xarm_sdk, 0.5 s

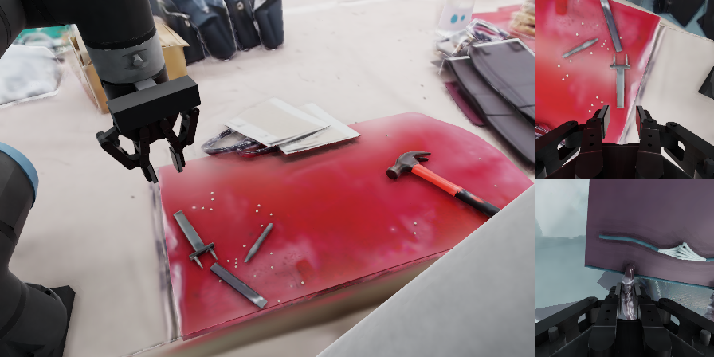R -345 77 -21, 0 0 -100, 50 87 0, 12. L 183 156 187, 0 0 -100, -59 81 0, 32. Camera -174 -13 534, 69 3 -72, 3 -100 -2
right.set_servo_cartesian([-345.4, 77.2, -21.5, 180.0, -0.1, 150.2])
right.set_gripper_position(124)
left.set_servo_cartesian([182.9, 156.2, 186.6, 179.9, 0.0, -144.0])
left.set_gripper_position(319)

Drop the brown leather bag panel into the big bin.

right.set_servo_cartesian([-345.9, 77.2, -21.6, 179.9, -0.2, 150.2])
right.set_gripper_position(454)
left.set_servo_cartesian([182.9, 156.1, 186.5, 179.8, 0.0, -143.9])
